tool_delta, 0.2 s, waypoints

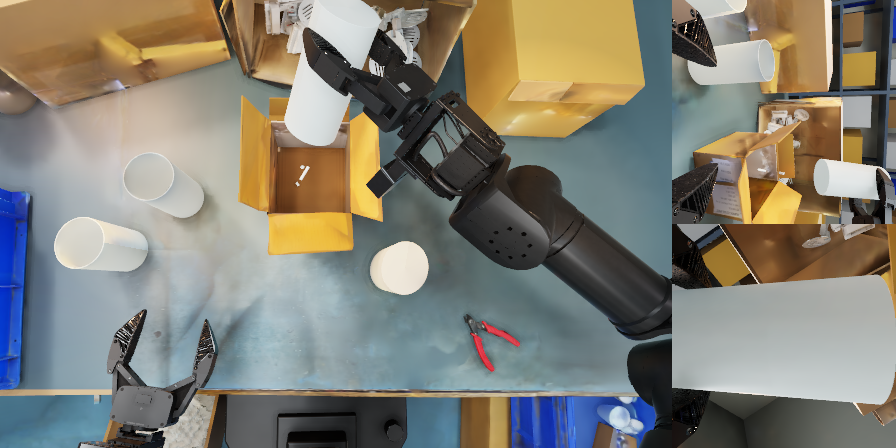R 7 469 339, -68 3 73, -62 -55 -56, 83. L -219 652 -31, 16 22 96, 99 -2 -16, 92. Camera 871, 4 99 16, 100 -5 0

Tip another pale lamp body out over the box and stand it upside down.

R506519497498499488489
